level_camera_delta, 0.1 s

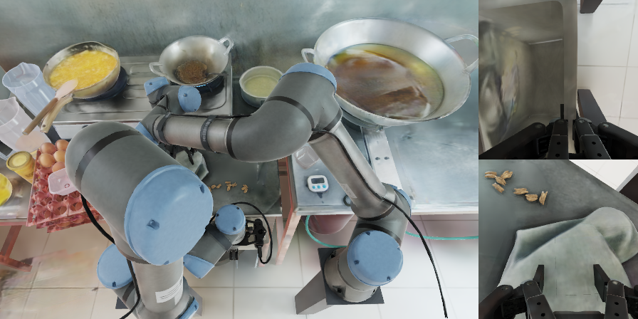R -228 889 546, 17 89 -43, -82 -12 -56, 58. L -44 992 285, 0 100 7, 2 7 -100, 5. Camera 930, -2 84 54, 100 3 0

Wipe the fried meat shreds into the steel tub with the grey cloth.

R515500506500491500501 L500500500500500500495
